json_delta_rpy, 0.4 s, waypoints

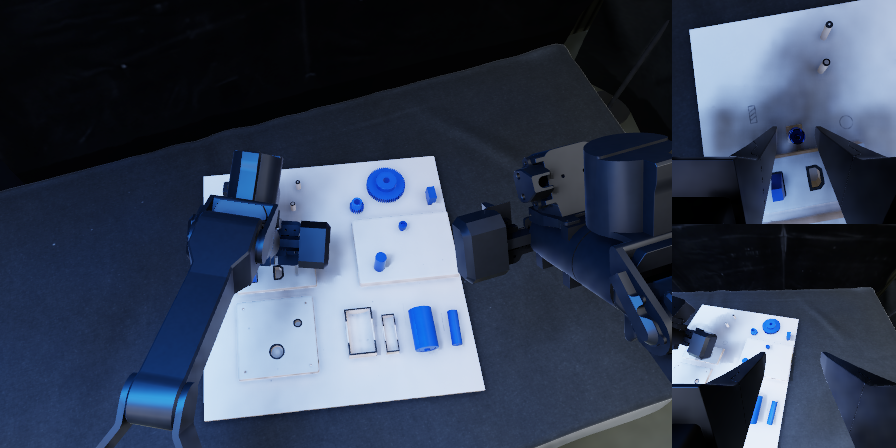R 360 -252 253, 74 0 -67, -1 -100 -1, 50. L 500 4 34, 39 -15 -91, -36 -93 -1, 34. Camera 150 11 771, 42 -14 -90, -30 -95 0

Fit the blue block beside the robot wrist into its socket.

{"right": {"position": {"x": 43.8, "y": -0.8, "z": -61.6}, "rotation": {"roll": 0.3, "pitch": 6.1, "yaw": -3.2}, "grip": 0.33}, "left": {"position": {"x": 1.7, "y": -0.5, "z": 16.1}, "rotation": {"roll": -0.7, "pitch": -0.9, "yaw": 0.1}, "grip": 0.37}}
